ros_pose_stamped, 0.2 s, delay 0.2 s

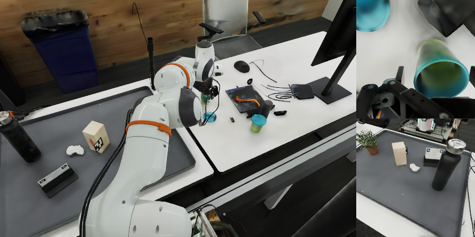R 601 -576 47, 5 -17 -98, 96 29 0, 88. Camera -203 -9 892, 61 -30 -73, -44 -90 0
pose: {position: {x: 0.6011, y: -0.5761, z: 0.0466}, orientation: {x: 0.594, y: 0.800, z: -0.053, w: 0.071}}
gripper: {position: 0.0880}

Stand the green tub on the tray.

pose: {position: {x: 0.6027, y: -0.5750, z: 0.0507}, orientation: {x: 0.594, y: 0.800, z: -0.051, w: 0.071}}
